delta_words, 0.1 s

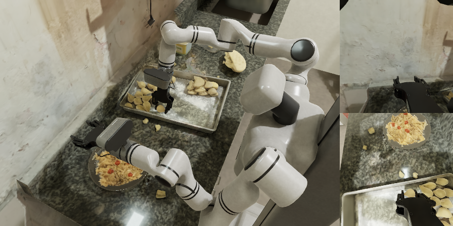R -32 857 748, -9 98 -19, -88 1 47, 40. L -266 692 512, -81 25 53, 54 -1 84, 62. Camera 895, 0 76 65, 100 0 0

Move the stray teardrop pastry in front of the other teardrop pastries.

R right 3 up 17 away 14 tipaway 0 close 1
